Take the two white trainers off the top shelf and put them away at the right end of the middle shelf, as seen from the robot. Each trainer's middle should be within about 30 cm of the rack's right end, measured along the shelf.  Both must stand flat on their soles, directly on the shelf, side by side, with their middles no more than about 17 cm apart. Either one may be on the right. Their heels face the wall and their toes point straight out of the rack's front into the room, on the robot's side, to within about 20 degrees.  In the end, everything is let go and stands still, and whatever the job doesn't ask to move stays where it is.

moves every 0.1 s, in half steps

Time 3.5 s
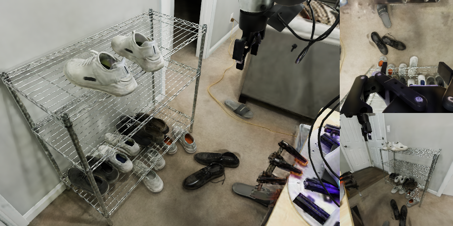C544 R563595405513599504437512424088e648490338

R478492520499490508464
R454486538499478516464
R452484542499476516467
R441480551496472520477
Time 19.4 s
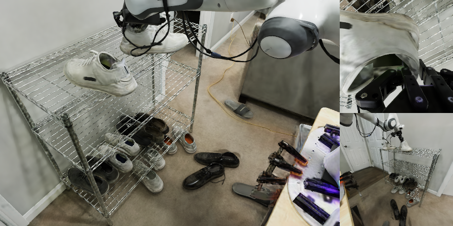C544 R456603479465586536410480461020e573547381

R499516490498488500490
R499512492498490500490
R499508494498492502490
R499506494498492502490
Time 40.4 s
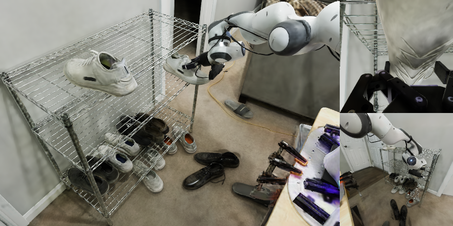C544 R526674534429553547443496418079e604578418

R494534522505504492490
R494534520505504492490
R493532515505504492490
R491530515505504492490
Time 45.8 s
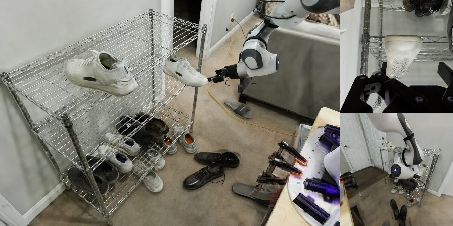C544 R559677510431553548443500418088e620546420

R550512482
R540512483
R535508491
R532506497e463494485
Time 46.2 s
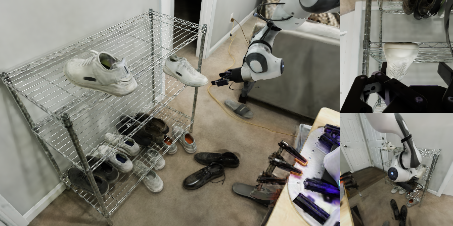C544 R565680506431553548443499418088e618544419

R532504501e457496482
R530506501
R524506498
R522502502496504498500
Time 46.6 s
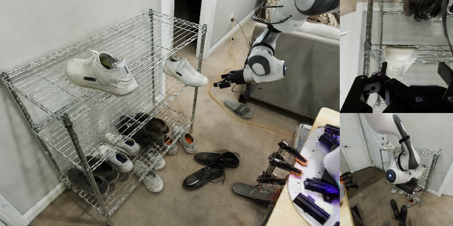C544 R567682504431554548443501418088e614544418

R522500506496506500500e469500487
R519496512496506500500e469500487
R515496511496506500500
R509496511496506500500
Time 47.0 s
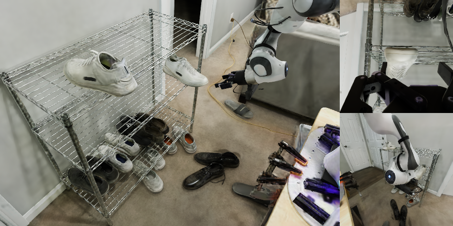C544 R569682503431554549443501418088e613544417

R509496513496506500500
R509496511
R505498509
R503498506
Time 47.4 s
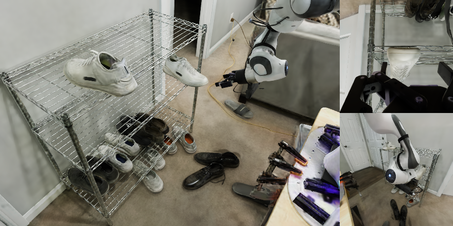C544 R569681504432554549441500419088e611544416

hold
hold
hold
hold
hold
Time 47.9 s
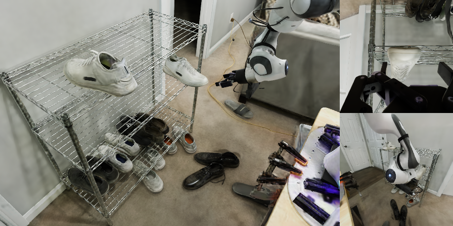C544 R570681505432555549441500419088e610544416

R493532507502500502460
R489560515504498504460
R489562515504498504460
R486584521504498504460e473594514
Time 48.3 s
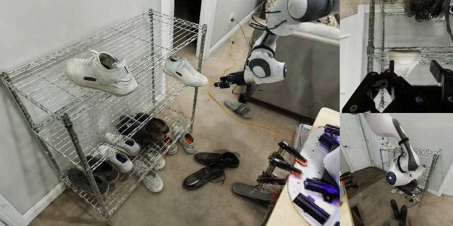C544 R569685505431553549441499419061e610548417

R486596527506498505470e469612511
R488580525506498503479
R473572528504496500488
R461560537
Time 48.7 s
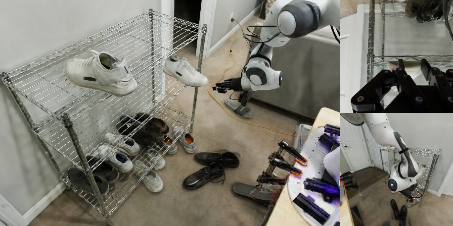C544 R567694507430551550442499419035e606558418

R454540544e468576493
R452528546e467566489
R452524542
R452522538
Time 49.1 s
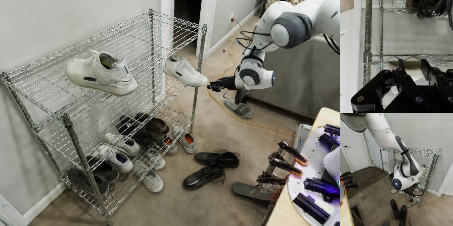C544 R560695512428549550442499418035e603564417

R456522538
R462522541
R466524539
R465524535
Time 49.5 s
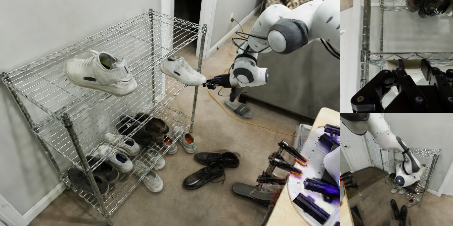C544 R554694517429549550442500419035e601568416

R465522531
R472524522
R478524518
R480524516
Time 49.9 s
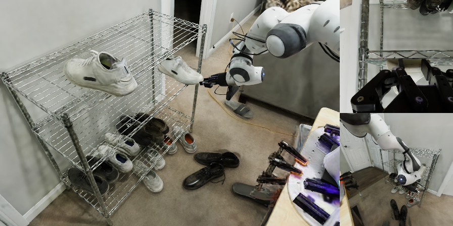C544 R550694520429549551442499419035e600571416

R482524518
R480524518
R480524516
R483524513
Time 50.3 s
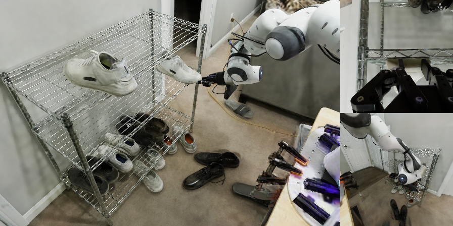C544 R548694522429548551441499419035e600573416

R487526509
R491526505
R492526503
R494526501
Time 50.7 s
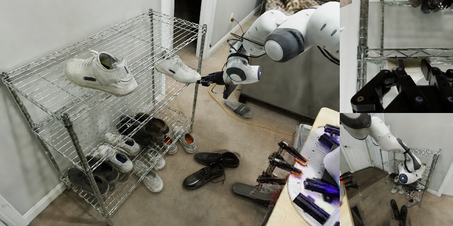C544 R547694523429548551441499419036e600575415

R496524502
R498524500
R498522500
R498518500
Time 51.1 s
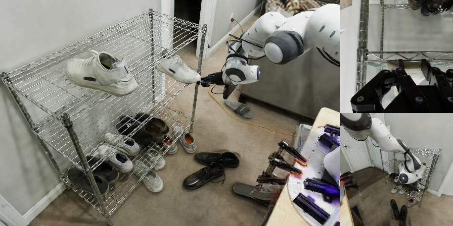C544 R547696523430550550442500419036e600576415

R498512500
R498504500
hold
R504494502
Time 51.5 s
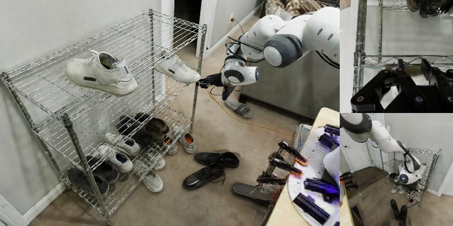C544 R546698523429551549443500418036e600579415

R508492503
R510494503
R508494501
R508494501
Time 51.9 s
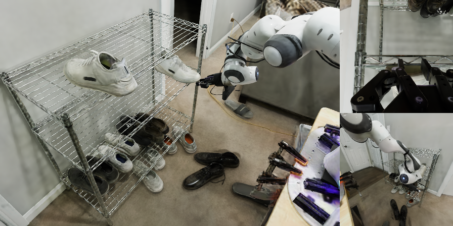C544 R546698523430551550442500418036e600579415

R506494501
R504494498
R502494498
R500494496
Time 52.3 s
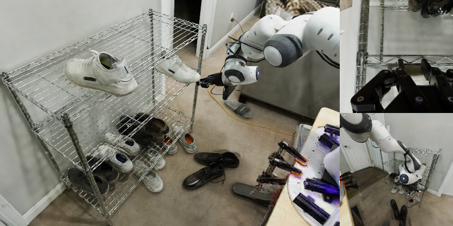C544 R547697524430551550442500418036e600578415

R500496496
R500496496
R498498496
R496498496
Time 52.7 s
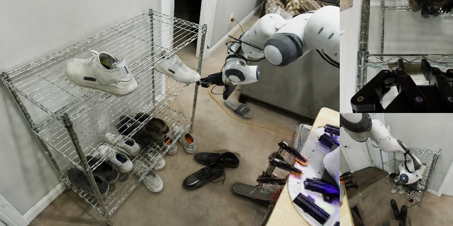C544 R547697524430551550442500419036e600578415

R496500496
R496500496
R496500498
hold
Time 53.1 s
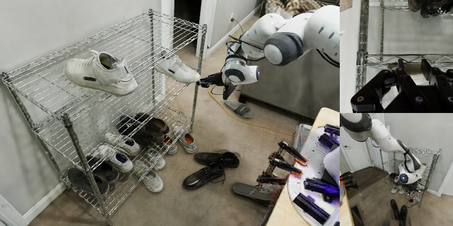C544 R547697523430551550442500419036e600577415

hold
hold
hold
R520486484502498500517
R541472468502498500517
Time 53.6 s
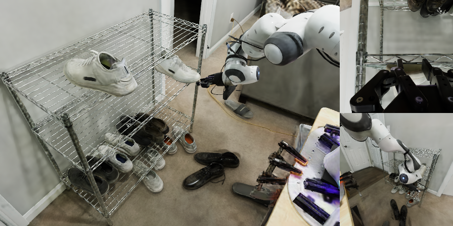C544 R547697522430551550442500418043e600576415

R562458455502500500513
R560458461502500500505
R561430445502498498500
R559406427502494496500
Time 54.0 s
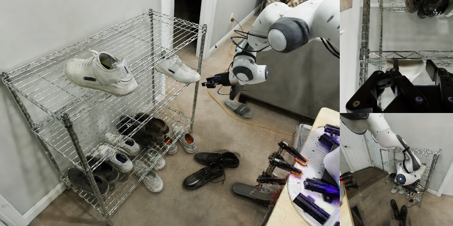C544 R554693517429551549443500418052e601567416

R536380411501486492500
R513358403499478490500
R487346402499474488500e480334428
R469344403499472486500e480344414
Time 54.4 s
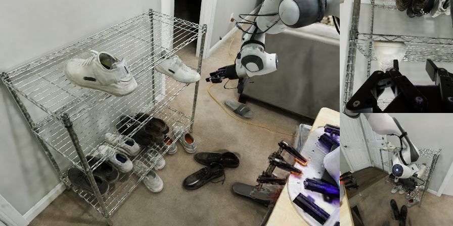C544 R556677506426553542451501413053e601547412

R460348404497472484500
R458354408493472483500
R462358414493474483500
R467358423496476482500
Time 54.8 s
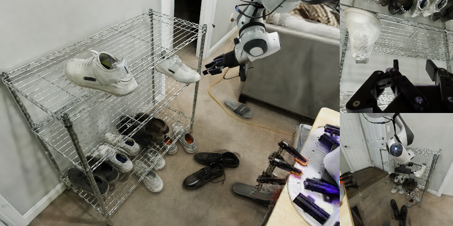C544 R545654490424559526471504404053e600526398

R468360429496478482500
R468360431496478482500
R466358433497480484500
R464358434497480484500
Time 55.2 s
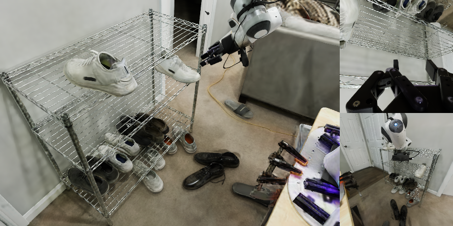C544 R538634477425566512487503401053e604512387

R460362432497480484500
R456364434498480482500
R448370433499480484500
R440374432499482484500
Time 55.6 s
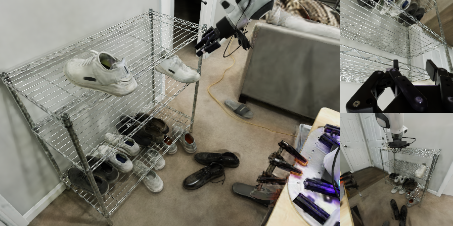C544 R529615464430571499504502400053e610502376

R432384432499482484500
R426392431499482484500
R427410441499484488500
R428422453499488490500
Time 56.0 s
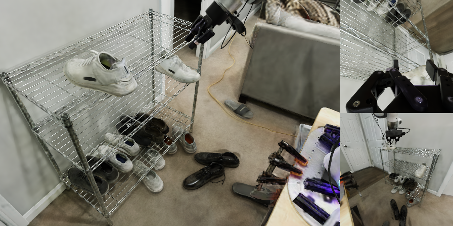C544 R518601450436576490518502402053e615497368

R431434464497490492500
R447450483497494494500
R441454485497494494500
R436456480499494494500
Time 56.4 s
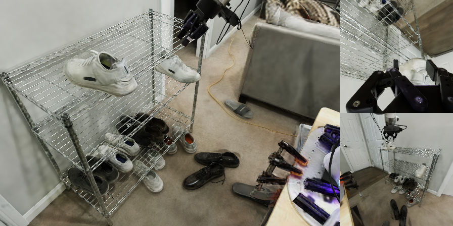C544 R512595443440578485524500403053e615496366

R424452473499492492500
R432458480499494494500
R428460479499494494500
R426462479497494492500
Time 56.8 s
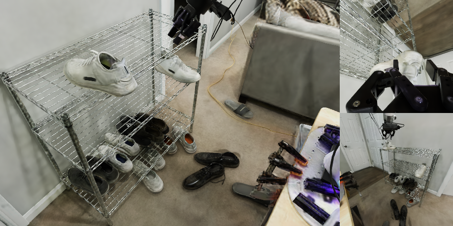C544 R504590435443580481531499405053e614496364

R418464477497492492500
R425470487499496492500
R421472485499496492500
R417474482499494490500
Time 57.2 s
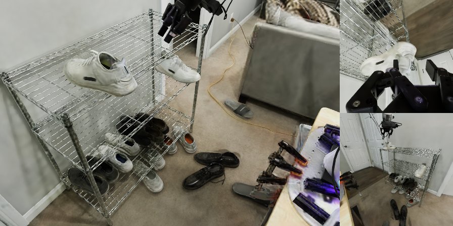C544 R495585427447581476538497407053e611498364

R412470478499492490500
R419474485501494492500
R425476489501496492500
R432480494501498494500
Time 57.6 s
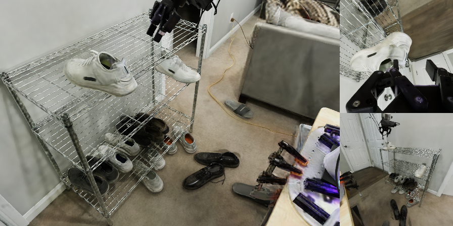C544 R487582421451583472544495410053e607500364

R438482498499498494500e458528520
R442482501499500494500e460528520
R449484505499500494500
R455486510
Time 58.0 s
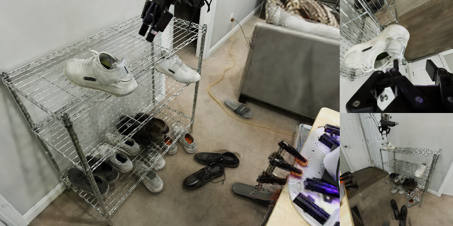C544 R482580417454584470547494412053e604501365

R459488514
R461490515498504496500
R463490513498502496500
R463490511
